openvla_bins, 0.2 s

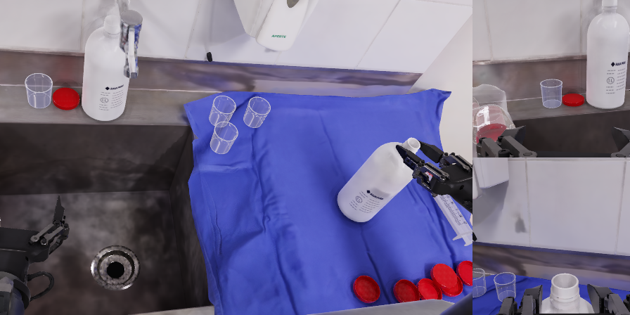R 315 -19 921, -49 -57 66, 86 -21 46, 47. L -320 58 780, -12 -64 75, 95 14 27, 89. Camera 1121, 28 -56 -78

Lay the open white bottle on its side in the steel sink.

127 127 128 128 128 127 11 128 128 128 128 128 128 255
